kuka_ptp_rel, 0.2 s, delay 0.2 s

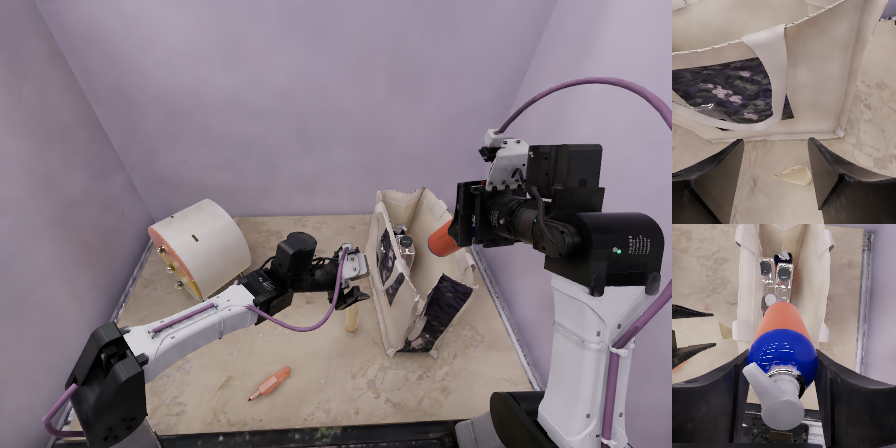R joints -1 86 140 -88 -6 -3, 282 -292 448, 82 8 -57, 10 -99 0, 54. L joints -46 101 80 2 31 26, 311 -125 241, 19 -94 -28, -96 -11 -26, 61. Camera -86 -33 839, 70 -5 -71, -5 -100 2

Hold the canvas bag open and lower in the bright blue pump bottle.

R: PTP_REL {A1 0.03, A2 -0.14, A3 -0.18, A4 0.10, A5 -0.01, A6 0.17}
R: GRIP(14.3)
L: PTP_REL {A1 -0.03, A2 0.04, A3 0.23, A4 -0.31, A5 -0.06, A6 0.15}
L: GRIP(60.4)
